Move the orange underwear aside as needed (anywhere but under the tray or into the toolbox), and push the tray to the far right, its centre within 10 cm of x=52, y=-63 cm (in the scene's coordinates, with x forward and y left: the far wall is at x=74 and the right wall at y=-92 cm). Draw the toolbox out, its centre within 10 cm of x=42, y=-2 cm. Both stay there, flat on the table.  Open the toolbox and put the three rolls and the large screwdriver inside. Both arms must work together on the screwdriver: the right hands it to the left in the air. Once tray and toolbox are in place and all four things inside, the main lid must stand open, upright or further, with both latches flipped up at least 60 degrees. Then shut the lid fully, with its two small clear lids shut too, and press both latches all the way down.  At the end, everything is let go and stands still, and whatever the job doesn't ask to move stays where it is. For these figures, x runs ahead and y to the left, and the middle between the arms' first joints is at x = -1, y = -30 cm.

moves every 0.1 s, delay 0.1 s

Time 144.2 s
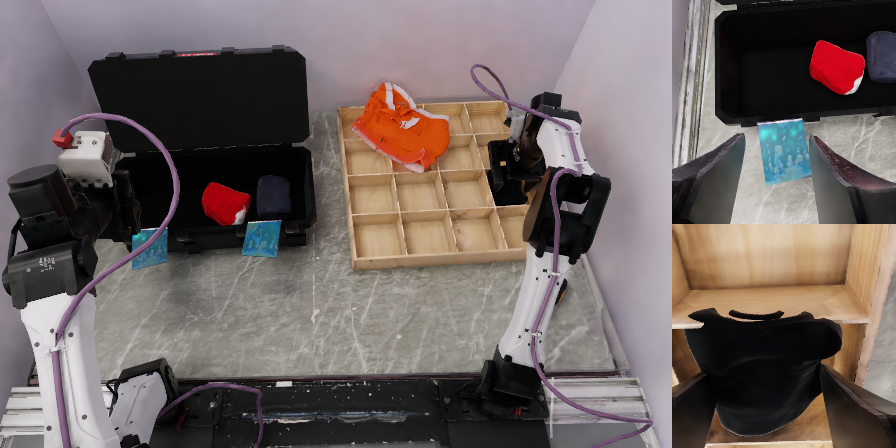C559 R609729416498596526600500507075 L416665359498549587600500502049

R500419494505500499490
R500435493505500499490
R499449491503500499490
R498470488
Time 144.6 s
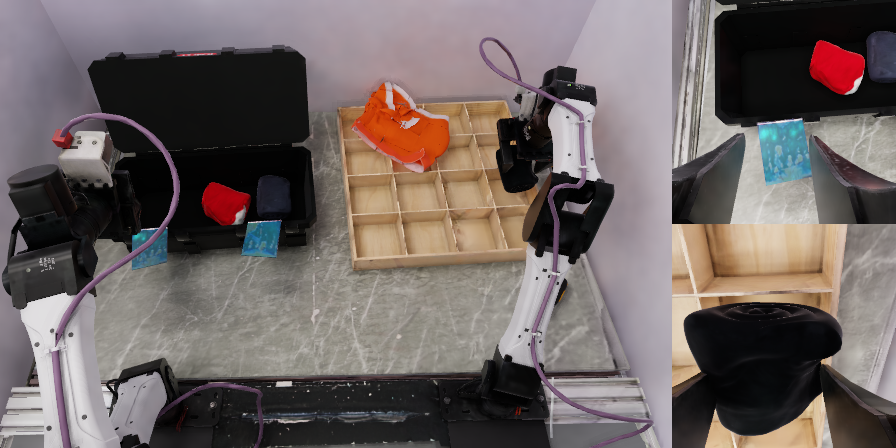C559 R609713418499595531600499507075 L416665359498549587600500502049

R498475487
R499474492
R500474494
R500475496504500499490
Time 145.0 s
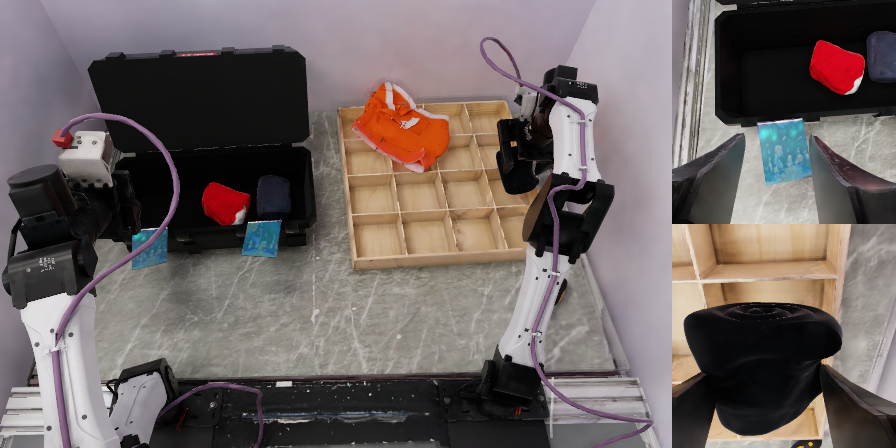C559 R609713415498596528600500507075 L416665359498549587600500502049

R501478498504500499490
R501480498504500499490
R501483499504500499490
R501489501
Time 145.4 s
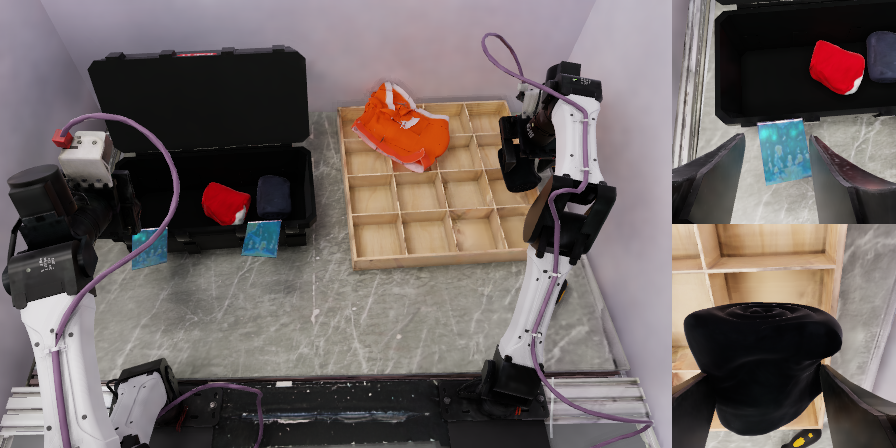C559 R608709414499596529600499507075 L416665359498549587600500502049

R501496501
R501503502
R501506502
R500506502
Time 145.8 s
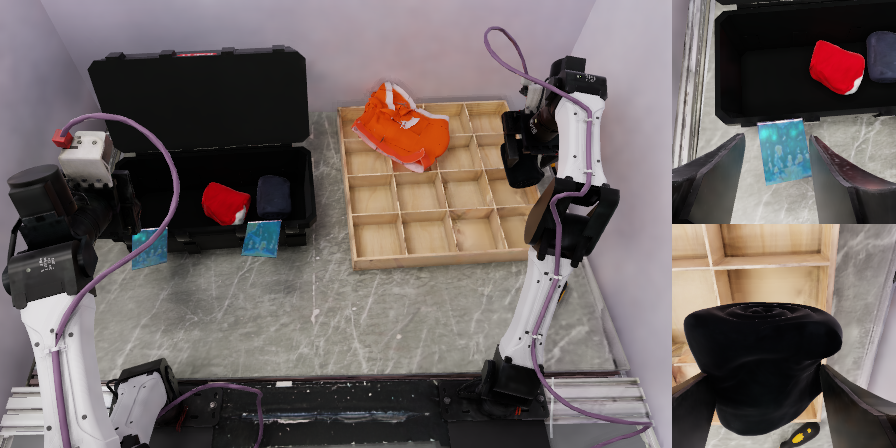C559 R608705414499595532600499507075 L416665359498549587600500502049

R500506502
R500506502
R501506502
R501506502
R501506501
R500506501
R500506501
R499506500
R499506499
